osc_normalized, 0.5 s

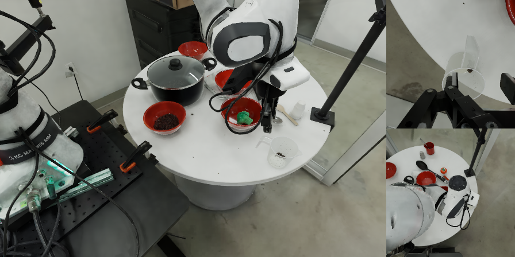R 492 -343 150, 5 -20 -98, 95 32 -2, 58. Camera 61 -467 594, 45 47 -75, 69 -72 -4

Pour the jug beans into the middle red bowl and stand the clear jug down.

[-0.028, -0.052, 0.004, -0.009, -0.010, -0.014, -0.31]
